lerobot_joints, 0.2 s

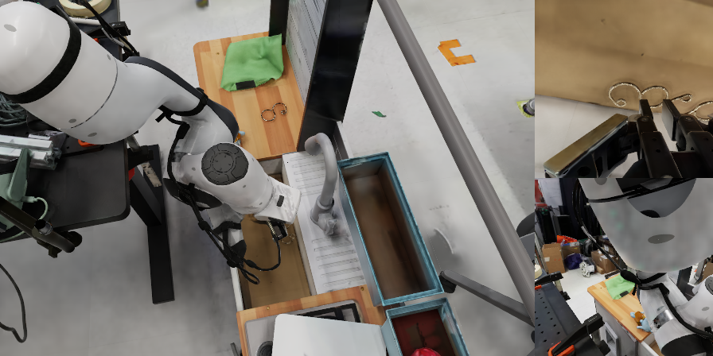R joints -37 81 13 -81 -10 173 -42, 622 -255 107, 27 5 -96, -26 96 -2, 18. Camera 549 -570 959, 7 45 -89, 99 -16 0
{"j1.pos": -36.8, "j2.pos": 81.1, "j3.pos": 12.7, "j4.pos": -81.0, "j5.pos": -9.6, "j6.pos": 173.2, "j7.pos": -42.3, "grip.pos": 21}

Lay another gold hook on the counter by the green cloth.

{"j1.pos": -37.0, "j2.pos": 83.1, "j3.pos": 13.7, "j4.pos": -77.3, "j5.pos": -10.4, "j6.pos": 170.9, "j7.pos": -44.2, "grip.pos": 20}
